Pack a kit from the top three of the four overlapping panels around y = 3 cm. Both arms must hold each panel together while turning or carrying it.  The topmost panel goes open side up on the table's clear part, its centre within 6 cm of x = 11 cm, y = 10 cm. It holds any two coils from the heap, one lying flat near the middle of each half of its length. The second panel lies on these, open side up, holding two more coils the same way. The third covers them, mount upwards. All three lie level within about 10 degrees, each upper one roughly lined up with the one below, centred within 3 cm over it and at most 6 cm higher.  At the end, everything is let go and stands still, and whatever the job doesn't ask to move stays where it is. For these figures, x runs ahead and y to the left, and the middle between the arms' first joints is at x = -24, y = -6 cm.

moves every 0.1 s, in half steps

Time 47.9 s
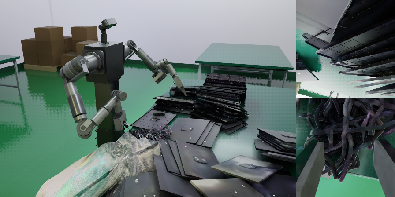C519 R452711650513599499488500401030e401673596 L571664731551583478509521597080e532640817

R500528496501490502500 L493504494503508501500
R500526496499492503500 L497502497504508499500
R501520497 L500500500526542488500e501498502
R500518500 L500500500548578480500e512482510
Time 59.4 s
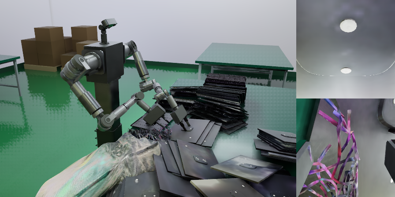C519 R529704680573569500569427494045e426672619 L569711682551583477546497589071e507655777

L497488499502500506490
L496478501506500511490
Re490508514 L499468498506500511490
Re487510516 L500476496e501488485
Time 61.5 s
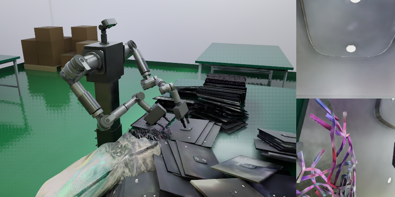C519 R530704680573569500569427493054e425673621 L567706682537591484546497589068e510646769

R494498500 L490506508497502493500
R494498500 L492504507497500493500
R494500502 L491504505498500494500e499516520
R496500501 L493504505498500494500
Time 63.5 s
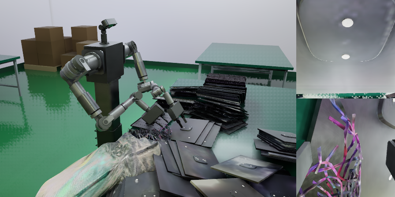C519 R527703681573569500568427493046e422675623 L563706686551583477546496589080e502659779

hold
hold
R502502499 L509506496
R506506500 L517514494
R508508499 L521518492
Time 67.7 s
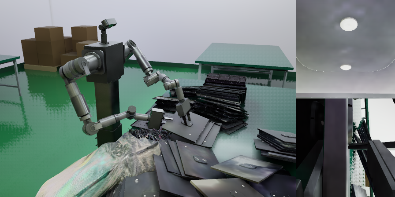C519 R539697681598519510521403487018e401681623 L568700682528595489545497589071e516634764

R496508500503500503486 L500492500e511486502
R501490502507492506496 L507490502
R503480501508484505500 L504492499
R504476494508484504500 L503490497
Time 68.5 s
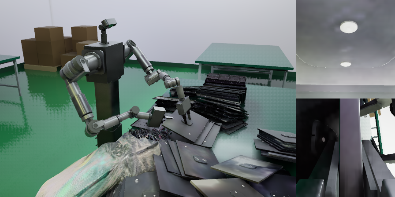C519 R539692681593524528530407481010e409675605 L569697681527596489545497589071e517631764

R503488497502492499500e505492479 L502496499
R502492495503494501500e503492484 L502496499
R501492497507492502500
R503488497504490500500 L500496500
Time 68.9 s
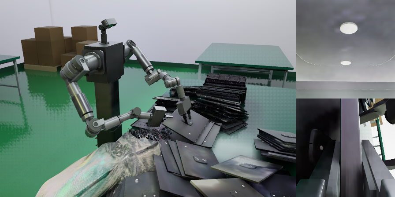C519 R539690682591524535532407480010e411672599 L569696681527596489545497589071e517630763

R502490495504490500500 L500496500
R502490495504492499500e506486476 L502498499
R501492497503492501500e504490483 L502498499
R501494497503494501500 L500498500
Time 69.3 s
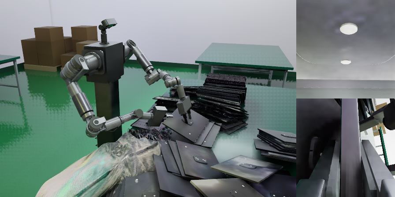C519 R539688682588523541534408479010e414668593 L570696681527596489545497589071e517630763

R500486496509484501491 L502492499
R499478498515472501491 L504488499
R508480486506484500492 L504492499
R510492486
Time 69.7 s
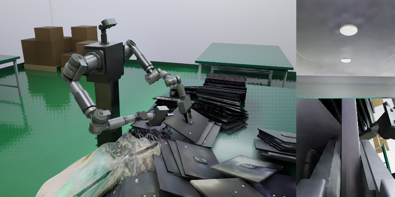C519 R539685681582521553537410478009e421658582 L570694680527596489545498589071e518628762

hold
hold
hold
L499500503501502502514
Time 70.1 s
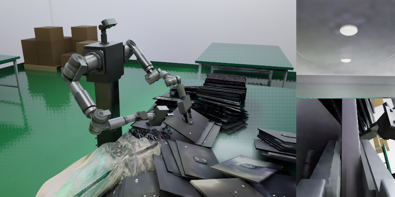C519 R539685681582521553537410478009e422658582 L570694680527596489546497589073e518628762

L501500502501502502510
hold
hold
hold
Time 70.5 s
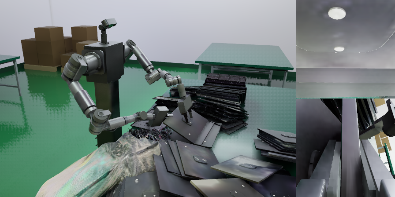C519 R539686682582521554538411477009e421658582 L571694681527596489546497589080e518628763

hold
L498488501494496507500
L497474499488492513500
L499470503481486518500
L498470505476482522500
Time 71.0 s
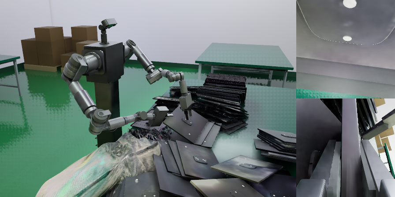C519 R539686682582521554538410477009e421658582 L570688680518596480539511591080e521629767

L494478513475482524490e533512560
L492486518475482524490e534518568
L496484529476482522486
L491480527474482522488
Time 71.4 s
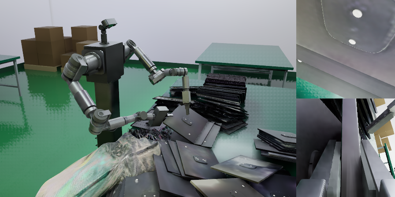C519 R539686682582521554538410477009e421658582 L567684683504593463522535591064e525634779

L483482530475482524485
L481480530475482524488e504538567
L481480530477484524491e501538566
L485482535477484524494
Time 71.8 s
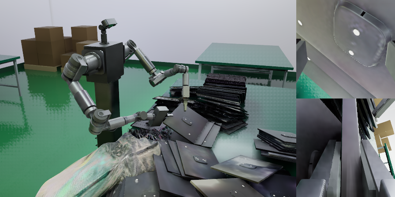C519 R539686682582521554538410477009e421658582 L563678689494584446503554584048e525643791

L482480532475482524500
L480478533475482524500
L480476533475482524500
L478478534475482524500
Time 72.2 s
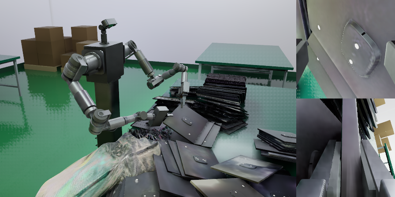C519 R539686682582521554538410477009e421658582 L559673695488571430482567571047e519653801

L478478532476482526500
L478480532478482526500
L488490519488490513500
L496502508
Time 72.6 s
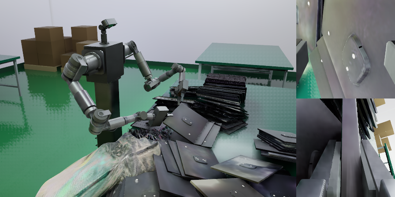C519 R539686682582521554538410477009e421658582 L555670701486560421465572560047e511661807

hold
hold
L489504506496498500500
L480508510491496499500
L474514512489496500500
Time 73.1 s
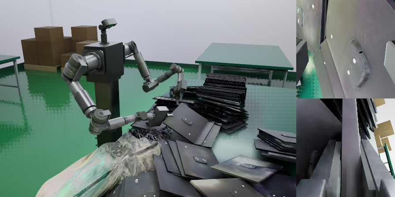C519 R539686682582521554538410477009e421658582 L553669701487556418465575556047e508664809

L475514514489496500500
L475514514491496499500
L475514514491496499500
L476514511492498501500
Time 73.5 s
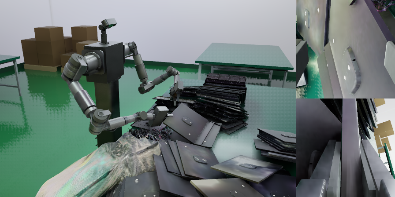C519 R539686682582521554538410477009e421658582 L548672704490550414464579549047e499670813

Re492510507 L484520508489498500500
Re490510508 L489526506489496500500
L490532508490494502500
L489530506487494500500
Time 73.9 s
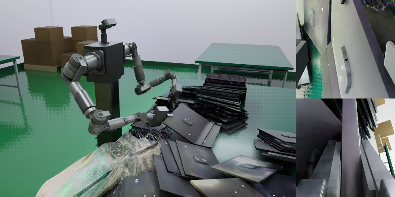C519 R539686681582521554538411477009e420659583 L547676705494542410464584541047e490675816

L489530506487496500500
L491528505491496499500
L504522500489494500485
L514516493487494500485
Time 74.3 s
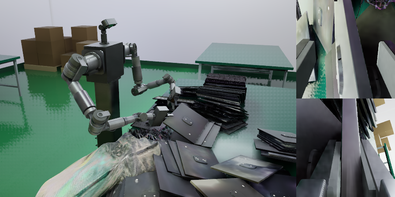C519 R539686681582521554538410478009e420659583 L547681705498534406464587533036e483678818

L522516490487494500494
L521516488485494499500
Re492508507 L520516490487496500500
Re492510507 L511510496494498502467
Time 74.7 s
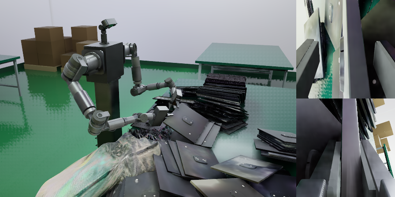C519 R539686681582521554538410478009e420659583 L550684703501526403463590523024e480678816

L506502498498498501467
R494466502504500505492 L494466502502500506486
R488430507507498512492 L487430505507500512492
R485408512510498522493 L489408506510500522492
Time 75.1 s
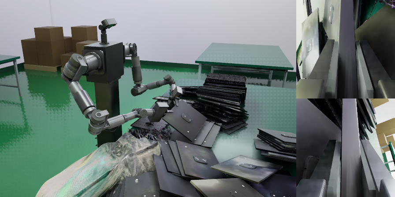C519 R537677682580525554545415473009e421658582 L549676705499529404455585527009e483677816

R488400513515498529493e520490503 L488402509513500529492
R492404518517498528493e523502521 L493408515515498529492
R489412528520498531493 L495416521516498530492
R488424537518496532492 L495426527516500530492
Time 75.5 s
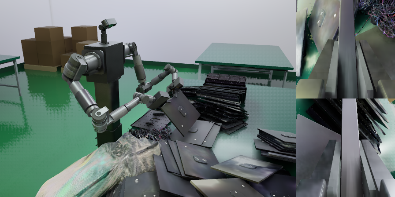C519 R534660686572538558564432464009e428655584 L546659709491540409435567536009e495672814

R492430541518494532492 L499432530516500530492
R492442546519494533492e551498549 L500442534516500532492
R492448548518494532492e546506560 L501450538516500530492
R489456555523494532492 L502460540516498530492
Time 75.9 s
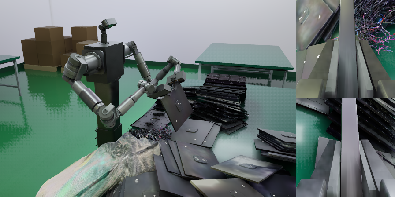C519 R533650694561547563578455458009e439652593 L545649717480547414421544542009e508664814

R489464555521494533492 L502468540516498530492
R490472548519494527492 L503476535514500527492
R492478541514494520492e519512557 L504484528510498522492
R490484536514494520492e514518561 L501488525510498522492
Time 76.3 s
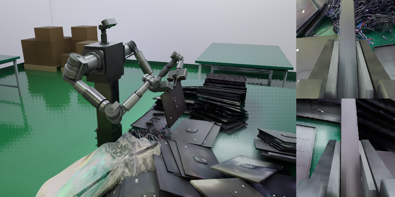C519 R533646701552552568585476454009e447650601 L544645723471550419414524545009e515658816

R489486534514494514492 L500494517507500514492
R488490530512494515492 L502496516507500514492
R487492535514494520492 L498498524510498522492
R490490536516494520492e510512550 L498498524510498522492
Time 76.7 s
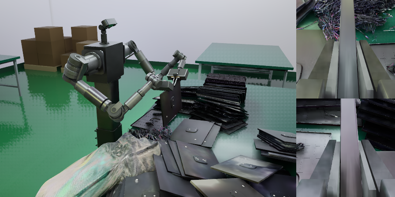C519 R532646706545554572588490453009e449651608 L544645728464551422412509546009e518655817

R487494535517494523492e506516555 L498502524511500524492
R483498540521494526492 L496508525512500527492
R487498533516494520492 L499508520510500522492
R487504528516494520492 L498510518510498522492
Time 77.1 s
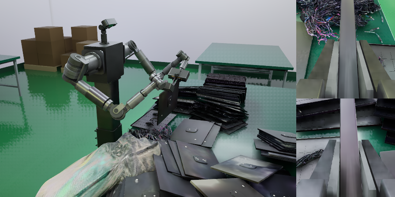C519 R531648711535554576588510453009e450653616 L543647733455551426412489546009e520653819

R485506527517494523492e496514540 L494516517513498523492
R486506525517494522492e494516541 L495518515512500521492
R483508523518496519492 L495520510510500522492
R484512519518496519492 L493524509510500522492
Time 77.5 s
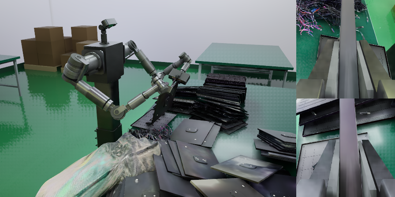C519 R529652714527553581584528454009e450654622 L542650736448549430415471544009e521652820

R485514516518494519492 L490526508510500522492
R488506513514496514492 L495518504508500516492
R487508511513496512492 L494518502507500512492
R485512510516496513492 L493522503508500516492
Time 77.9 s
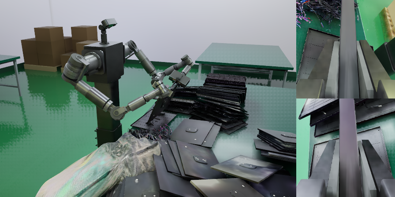C519 R528656715520551584580540456009e449656624 L540655737442546433419459542009e521652820

R485514510516496515492 L493526503509500518492
R486514509515496516492 L492526501509498518492
R490504508512496508492 L494516500506498511492
R490504508511496507492e489510517 L494516500505500509492
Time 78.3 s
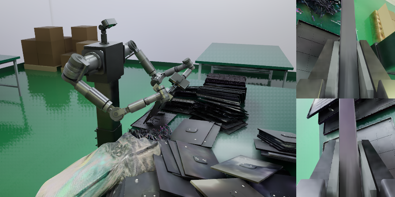C519 R527660715515548586576550458009e447658626 L539659738438544435423449539009e521653819

R488510509514496510492 L494524502507500514492
R487514511516498513492 L494528500508500516492
R488514509515498511492 L492526501507500514492
R490512508515498511492 L492524501507500514492
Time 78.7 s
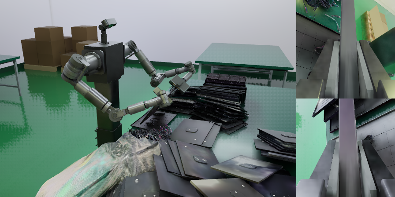C519 R525666716511545589570560461009e445660629 L538665738433541437429440536009e521653819

R490512508514498510492 L494526502506500515492
R490512508514498510492 L494526502506500515492
R492512507514498510492 L494526500507500512492
R492512507514496508492 L494526500507500512492
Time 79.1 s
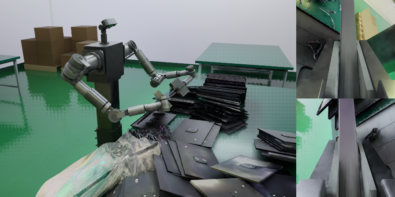C519 R524671717507542591564568464009e444661630 L536670739430537439435432534009e520653818

R492512507514498510492 L494526500507500512492
R494510507514498508492 L494524500506500511492
R494510507514498508492 L494524500506500511492
R494510507514500508492 L496526500504500511492
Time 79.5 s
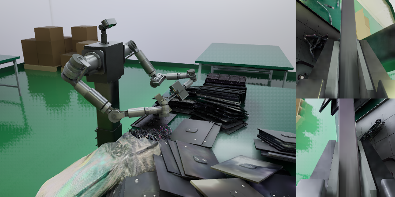C519 R523677717503538592558574467009e444661632 L535676739427533440441425531009e520653817

R494512507514500508492 L494526502505500513492
R494512507514500508492 L494526500507500512492
R496512506514500508492 L496526500506500511492
R496512506514500508492e500500500 L496526500506500511492
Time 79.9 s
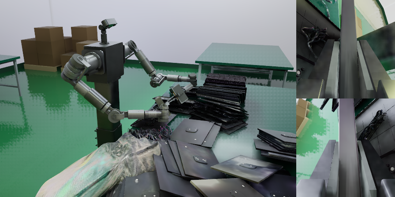C519 R521683718500535594552580470009e443662633 L534682739424530442447420528009e521652815

R498504505512500504492e501500497 L496520501505500509492
R504508500508502504507 L501518497507498506507
R512508498506504504500 L508520493510496505500
R514508497505504507500 L510522492510496505500
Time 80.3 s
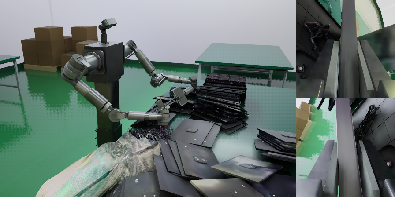C519 R522687717500534594545584469011e444661633 L535686739424529442451416523009e522651813

R515508499504504505500 L511522494510496503500
R515504499506504504500 L511518494508496504500
R513508500503504503509 L511520494509494501514
R513510500500506504500 L510522492512494498500
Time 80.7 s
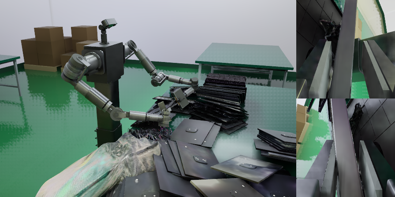C519 R525692715501538592538585464013e445660633 L537691737426533441451414514021e524649812

R513510500499506503500 L507526495512496498491
R511510502501504502500 L507526495512496498486
R511510500501504504500 L509524495512494498495
R513510500498506505514 L509524495512494498504
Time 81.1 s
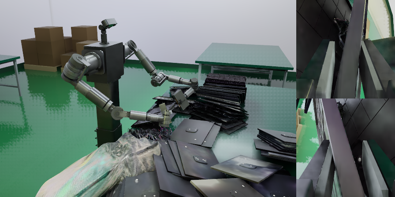C519 R527698714503544590532585458020e447659633 L539696736429539441448414505015e524649812

R511512502496508506500 L506526493514494497500
R510512505497506503493 L506528493514494497500
R510510505499504503488 L505528496514494497500
R508506505501504502495 L505522496512494498500
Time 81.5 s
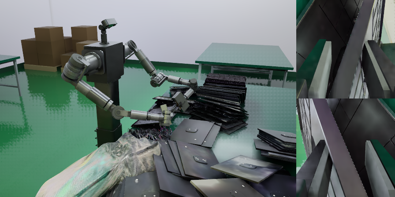C519 R529703713504551586524583450020e447658634 L541702735433547443446416494019e523650811

R508508505497506503504 L505522496513494495504
R507512506493506505500 L505526496515492494500
R507514506493506505500 L503528497515492494500
R507512508495506504500 L501528497516492496500
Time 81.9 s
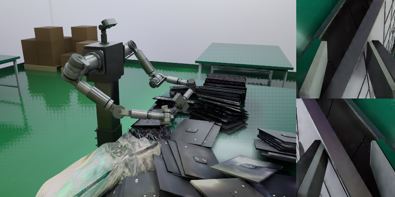C519 R530709713506560580516579440027e448658634 L542707734438556445443420482024e521652812

R506512511496506506500 L501528497516492496500
R504498505502506506514 L506512500511492502515
R504484499510508505512 L510498505505490507514
R501476491511508502520 L516488509504488505521
